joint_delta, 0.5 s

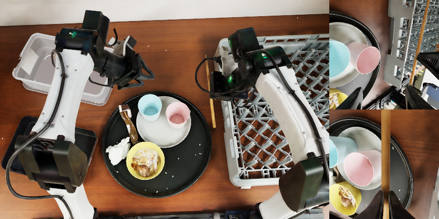R joints 11 101 92 -72 -19 15, 348 -123 185, 11 36 -93, 0 -93 -36, 7. L joints -9 114 113 -79 44 -18, 383 68 233, -1 -70 -71, 7 -71 70, 43. Camera 33 28 902, 36 -1 -93, -4 -100 0

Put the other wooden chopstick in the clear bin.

R620455372736332718497 L500500500500500500501
